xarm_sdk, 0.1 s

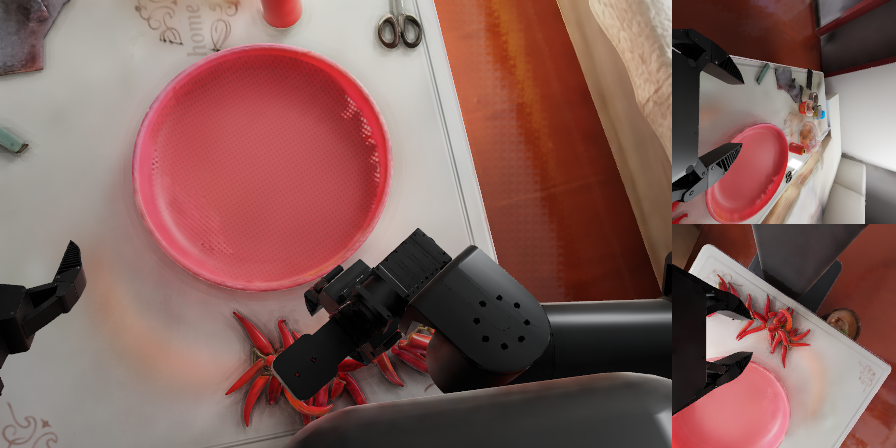R 218 18 127, -5 23 -97, 85 52 8, 57. L 375 334 204, 79 -22 -57, -28 -96 -1, 94. Camera 151 33 971, 22 -4 -97, -19 -98 0
right.set_servo_cartesian([218.1, 18.4, 127.2, 175.2, -13.0, 122.2])
right.set_gripper_position(510)
left.set_servo_cartesian([375.1, 334.4, 203.9, -179.2, -55.2, -16.7])
left.set_gripper_position(850)

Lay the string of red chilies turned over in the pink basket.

right.set_servo_cartesian([215.9, 24.9, 120.9, 177.3, -11.0, 127.3])
right.set_gripper_position(504)
